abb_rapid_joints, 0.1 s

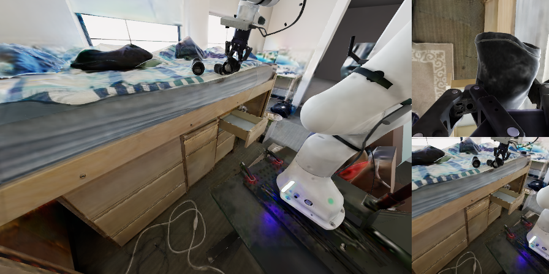R joints -25 -15 16 -122 10 114 61, 512 -45 16, 14 6 -99, 96 25 15, 50. Camera -48 488 111, 66 -46 -59, -54 -84 4
MoveAbsJ [-24.9,-14.8,16.0,-121.6,9.6,114.3,61.3], vmax, fine, tool0;
g_MoveTo 50.2;

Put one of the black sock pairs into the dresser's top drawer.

MoveAbsJ [-25.8,-16.4,13.3,-128.3,10.8,121.5,55.6], vmax, fine, tool0;
g_MoveTo 10.9;
